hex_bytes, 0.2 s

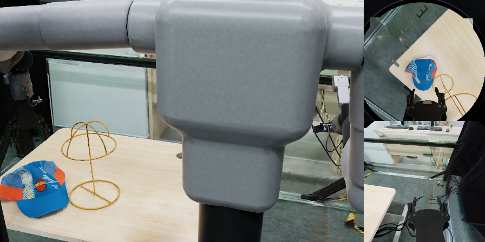R 470 601 1201, 11 57 81, 99 0 -14, 70. L -450 592 1124, 3 100 -1, 85 -2 52, 70. Camera 781, 0 43 90, 100 0 0

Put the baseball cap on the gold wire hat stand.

8008008008008008000007CA7BF86D846789755000
